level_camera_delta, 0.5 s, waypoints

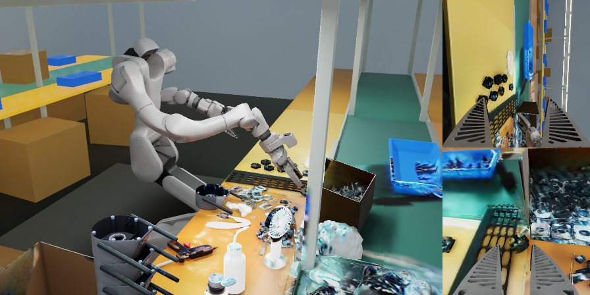R 333 747 1643, 61 79 -5, -19 8 -98, 62. L 100 621 2020, 87 38 -31, 35 -93 -14, 119. Camera 813, 0 34 94, 100 0 0

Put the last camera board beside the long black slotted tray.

R530544488503500499501
